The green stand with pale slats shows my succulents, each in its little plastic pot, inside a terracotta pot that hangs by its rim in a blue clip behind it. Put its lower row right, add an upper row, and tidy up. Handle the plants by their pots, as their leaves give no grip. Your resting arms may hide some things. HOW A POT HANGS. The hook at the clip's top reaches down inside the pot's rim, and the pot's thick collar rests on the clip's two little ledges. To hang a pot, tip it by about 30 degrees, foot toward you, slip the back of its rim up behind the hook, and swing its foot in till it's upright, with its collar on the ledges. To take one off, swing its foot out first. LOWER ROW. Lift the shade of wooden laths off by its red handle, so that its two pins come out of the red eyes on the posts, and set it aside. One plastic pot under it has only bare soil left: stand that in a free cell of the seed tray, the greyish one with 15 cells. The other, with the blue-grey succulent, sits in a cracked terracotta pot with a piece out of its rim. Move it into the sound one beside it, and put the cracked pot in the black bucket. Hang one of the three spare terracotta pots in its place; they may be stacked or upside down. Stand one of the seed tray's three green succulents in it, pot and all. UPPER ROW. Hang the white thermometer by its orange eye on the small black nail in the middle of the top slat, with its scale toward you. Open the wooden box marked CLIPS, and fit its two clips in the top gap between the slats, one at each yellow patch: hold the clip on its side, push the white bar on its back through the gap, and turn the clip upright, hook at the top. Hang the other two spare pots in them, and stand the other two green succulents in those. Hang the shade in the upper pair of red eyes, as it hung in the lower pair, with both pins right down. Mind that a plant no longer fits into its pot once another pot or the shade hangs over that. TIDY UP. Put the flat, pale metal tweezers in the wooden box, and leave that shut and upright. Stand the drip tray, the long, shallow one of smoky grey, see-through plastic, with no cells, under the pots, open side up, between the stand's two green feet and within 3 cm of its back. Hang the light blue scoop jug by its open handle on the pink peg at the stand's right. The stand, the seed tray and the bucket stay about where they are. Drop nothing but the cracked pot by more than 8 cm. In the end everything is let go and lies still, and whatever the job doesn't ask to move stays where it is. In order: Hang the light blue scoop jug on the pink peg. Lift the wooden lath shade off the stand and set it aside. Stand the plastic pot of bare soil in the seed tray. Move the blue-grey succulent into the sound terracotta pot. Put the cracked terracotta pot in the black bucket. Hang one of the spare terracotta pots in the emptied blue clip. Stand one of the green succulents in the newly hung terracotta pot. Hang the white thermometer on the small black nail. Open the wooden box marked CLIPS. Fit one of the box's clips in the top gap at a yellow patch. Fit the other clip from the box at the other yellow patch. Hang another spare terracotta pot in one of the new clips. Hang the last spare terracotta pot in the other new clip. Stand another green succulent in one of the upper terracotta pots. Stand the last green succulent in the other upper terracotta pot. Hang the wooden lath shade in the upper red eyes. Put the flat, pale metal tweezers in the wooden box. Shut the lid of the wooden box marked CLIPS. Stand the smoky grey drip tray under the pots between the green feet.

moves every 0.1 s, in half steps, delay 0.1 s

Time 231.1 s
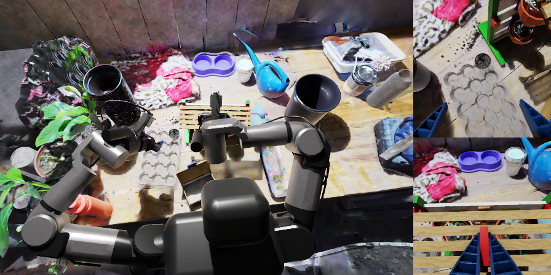C567 R510711370502570571600500496010e572658317 L445725349527582551588500452090e393669259

R503514532
R501518514e503522510
R500514502e503518508
R500508500
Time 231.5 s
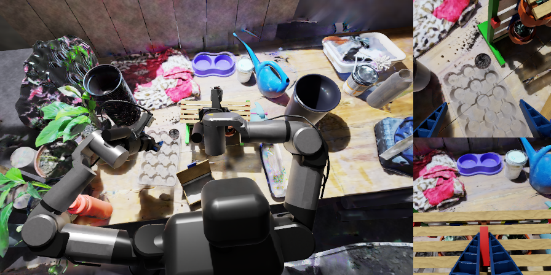C567 R510713376503570571600500496010e572661318 L445725349527582551588500452090e393669259

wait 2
R500502498
R500504498
R500508498
R500512500
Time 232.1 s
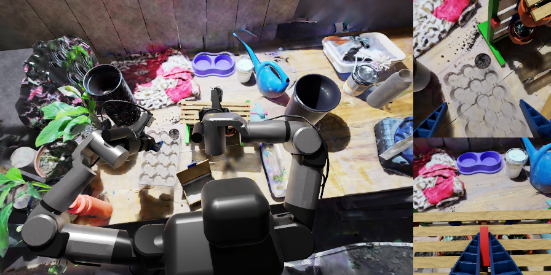C567 R510714376503570571600500496010e572662318 L445725349527582551588500452090e393669259

R500516500
R500516498
R500510498
R500506498
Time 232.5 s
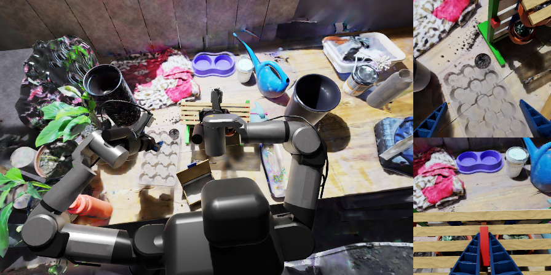C567 R510716376503570571600500496010e572663318 L445725349527582551588500452090e393669259

hold
hold
R500506500496500500491
R500508502
R500512502
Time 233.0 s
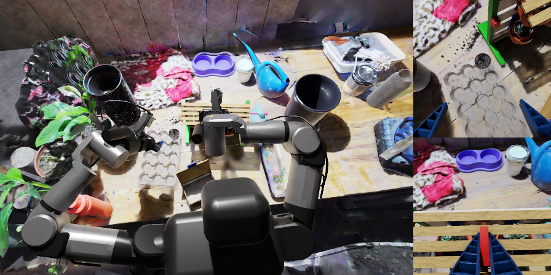C567 R510717376503571570600500496010e572663319 L445725349527582551588500452090e393669259

R500512500
R500514500498500500491
R500514500
R500510500
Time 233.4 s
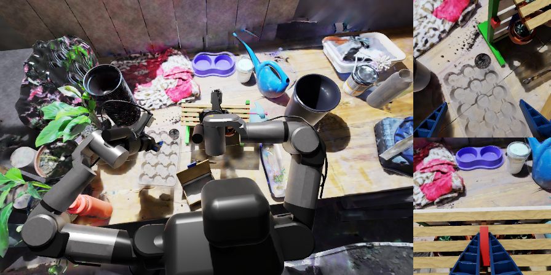C567 R510719376502572570600500496010e572664319 L445725349527582551588500452090e393669259

R500504500
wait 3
R500502500498500500526
R500502500498500500526
R502502498500500500520
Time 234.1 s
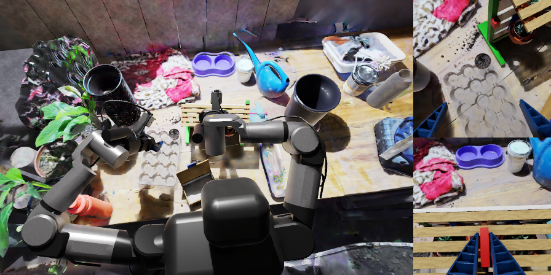C567 R510720376502572569600501496015e572665319 L445725349527582551588500452090e393669259

hold
hold
R502498502
hold
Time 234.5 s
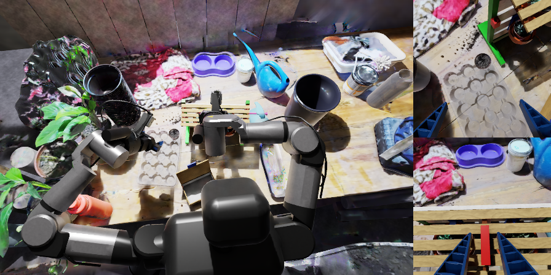C567 R510721376502572569600501496034e572664319 L445725349527582551588500452090e393669259

R500476480
R500454460
R495454450491514513500
R497468450480530524500
R498494458473540531500
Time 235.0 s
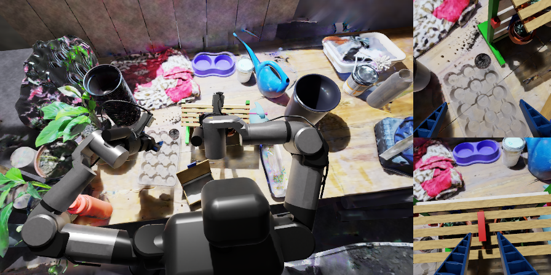C567 R511715368504576565599505488034e572661318 L445725349527582551588500452090e393669259

R496512460471546535500
R498548456467548537500
R493572448467546537500
R495590446465546537500e531536507
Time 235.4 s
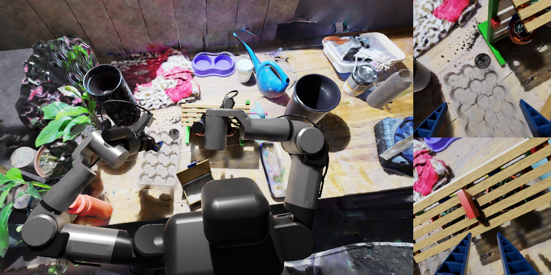C567 R510718360502587549588521458034e572662318 L445725349527582551588500452090e393669259

R495592444465546537500e539540507
R501592448467548535500
R497596446467548535500
R495598450465548535500
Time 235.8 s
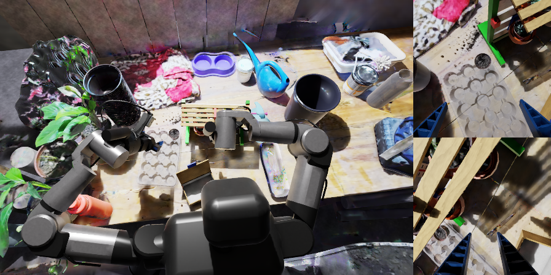C567 R509736350490595528560528425034e580671320 L445725349527582551588500452090e393669259

R496600454465546535500
R497604462465548535500
R497606468465548537500e562598474
R498610474465548537500e559604465
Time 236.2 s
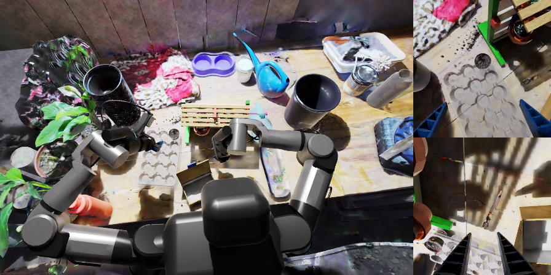C567 R507757341468594511519517403034e592687317 L445725349527582551588500452090e393669259

R498614476463550535500
R501570486478530520500
R505528493492508505500
hold
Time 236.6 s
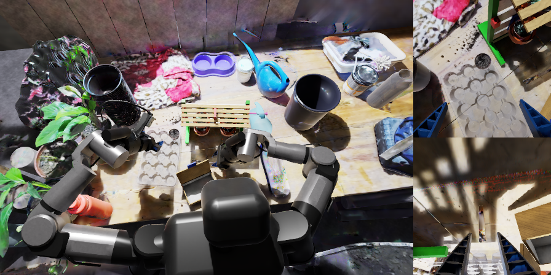C567 R507774337453588504492500400034e600702312 L445725349527582551588500452090e393669259

hold
R498498498
R498498498
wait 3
R484518503
R468536507
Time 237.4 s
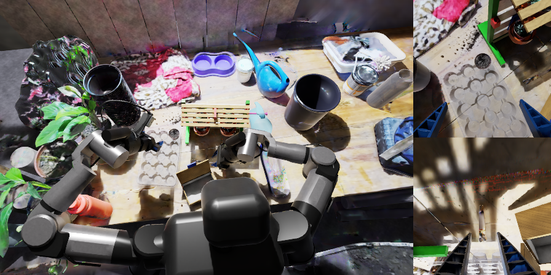C567 R506775338453588504492500400034e600703312 L445725349527582551588500452090e393669259

R470540503
R478532500
R484528501
R486528499
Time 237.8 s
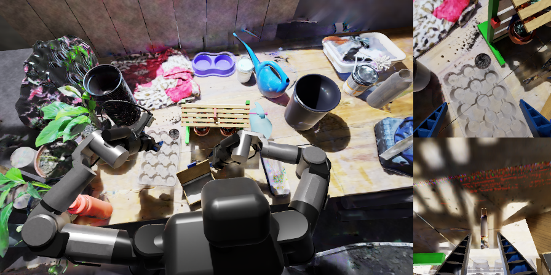C567 R501781339453588504492500400034e595707313 L445725349527582551588500452090e393669259

R492518499500500500465
R498508498500500500465
R500504500500500500479
R500502500500500500492
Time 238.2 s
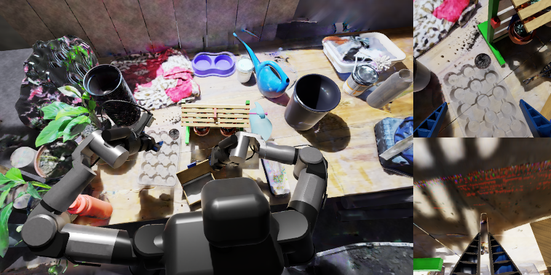C567 R499784339452588504491500400009e594709313 L445725349527582551588500452090e393669259

R500502500500500500492
R500502498500500500492
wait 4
R500470500
R500436500
R525422510502498502492
R551432513500496502492
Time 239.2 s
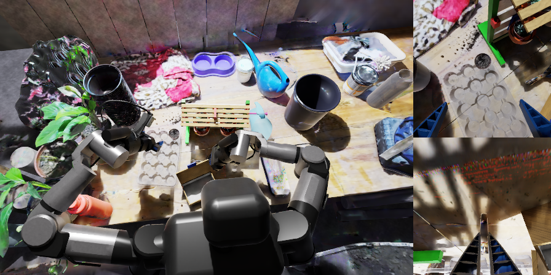C567 R500777338452588503492499400009e596705313 L445725349527582551588500452090e393669259

R588456516498494502492
R602468517498492504492
R610474500492490505492
R605468482487486507492e564486450
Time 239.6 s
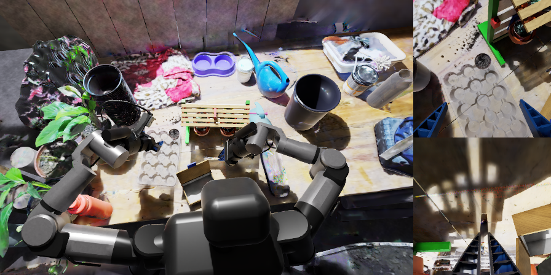C567 R517769339450587497499496400009e607699308 L445725349527582551588500452090e393669259

R572456451479480512492e545494462
R543450424471476515492
R500454412477478510492
R476464412484484503492
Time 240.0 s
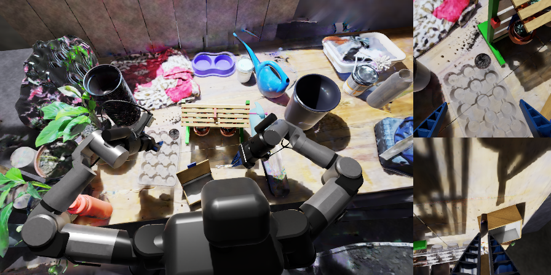C567 R529761326446580475516481403009e615697301 L445725349527582551588500452090e393669259

R439486421500496496492
R414506441515508489492
R399514449525512486492e453518540
R396518455527514486492e427526555
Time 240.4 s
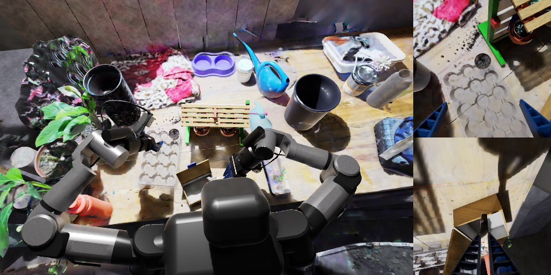C567 R517760313450584478511481402009e611697304 L445725349527582551588500452090e393669259

R394518455527514486492
R396520455529514483492
R435508470517506490492
R474498482506496499493
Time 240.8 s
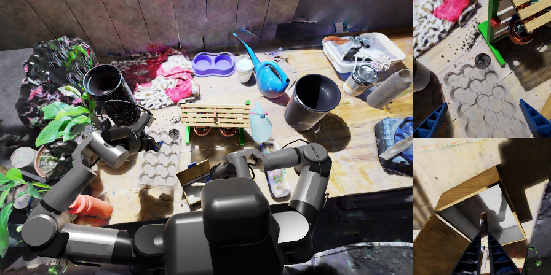C567 R498765306459591500496498400009e593702315 L445725349527582551588500452090e393669259

hold
hold
hold
hold
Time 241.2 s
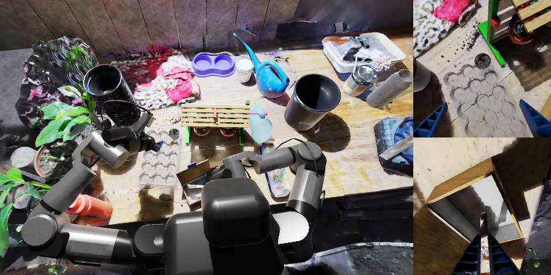C567 R496765305459591501497500400008e590703317 L445725349527582551588500452090e393669259

R500522502
R502548504500498500493
R506558499
R502552496
R500542496
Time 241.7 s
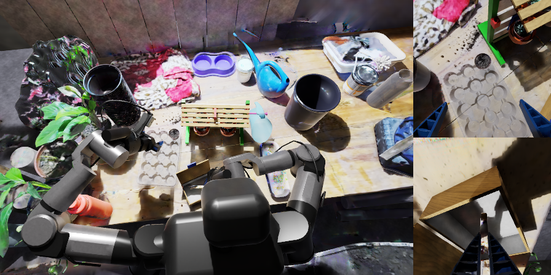C567 R496773306459591501498501400008e590707315 L445725349527582551588500452090e393669259

R500536496
R500520498
R500508496
hold
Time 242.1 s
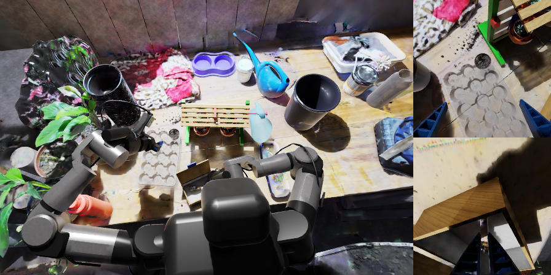C567 R497779305459591501498500400008e591710314 L445725349527582551588500452090e393669259

hold
R498500498500500500519
R498500498500500500519
R500500498500500498514
